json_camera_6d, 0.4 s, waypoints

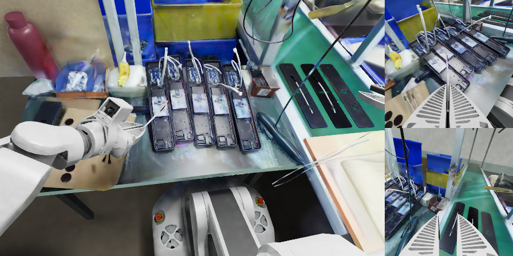R 514 -104 667, -40 -43 81, 87 -45 19, 40. L -152 3 672, 27 -10 96, 80 57 -16, 3. Camera 706, 7 -56 -82
{"right": {"position": [0.514, -0.104, 0.667], "rotation": [-0.281, -0.784, -0.554, 0.872, -0.450, 0.194], "gripper": 0.040}, "left": {"position": [-0.152, 0.003, 0.672], "rotation": [0.533, -0.812, -0.237, 0.802, 0.574, -0.164], "gripper": 0.003}}

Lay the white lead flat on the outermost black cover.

{"right": {"position": [0.375, -0.028, 0.618], "rotation": [-0.300, -0.604, -0.739, 0.717, -0.653, 0.243], "gripper": 0.041}, "left": {"position": [-0.073, -0.001, 0.658], "rotation": [0.748, -0.544, -0.381, 0.492, 0.839, -0.232], "gripper": 0.000}}
